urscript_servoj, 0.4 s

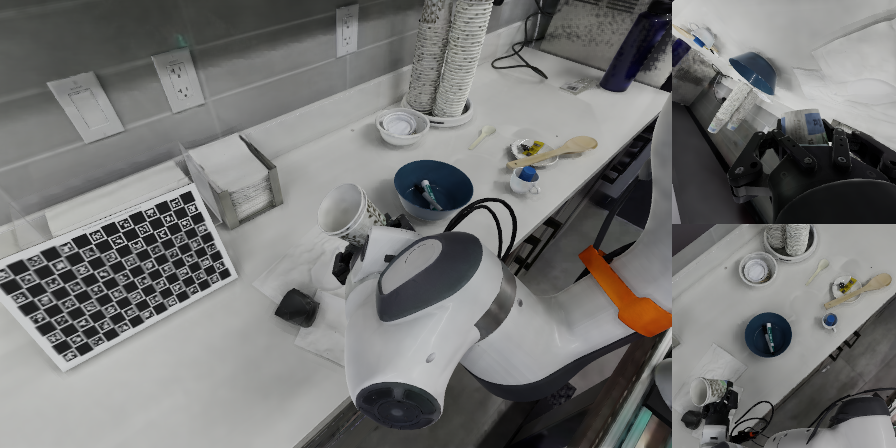R joints 41 25 11 -114 -76 102 102, 530 307 126, 69 -61 -40, 35 76 -55, 68. Camera 268 600 567, 52 -42 -74, -63 -78 0
servoj([0.7207, 0.4332, 0.2000, -1.9938, -1.3202, 1.7736, 1.7719])
rq_move(56)

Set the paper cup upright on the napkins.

servoj([0.6465, 0.3004, 0.1675, -2.1740, -1.4257, 2.0375, 2.1525])
rq_move(55)
